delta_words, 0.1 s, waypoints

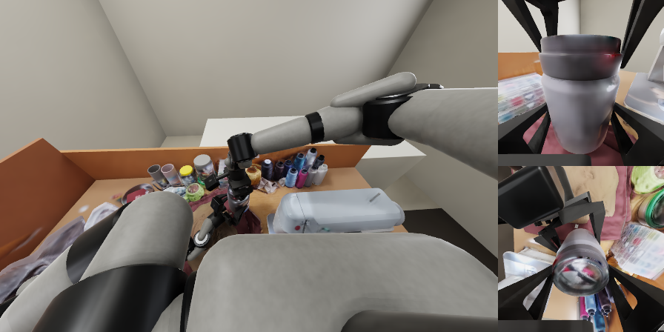R -43 452 312, -2 100 0, -41 -1 91, 83. L -47 525 308, 71 -2 71, 71 1 -71, 86. Base. Camera 653, 0 72 70, 100 0 0

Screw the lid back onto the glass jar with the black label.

R down 1 near 1 tipaway 0 close 40 L right 0 tipaway 0 close 40 B500500500
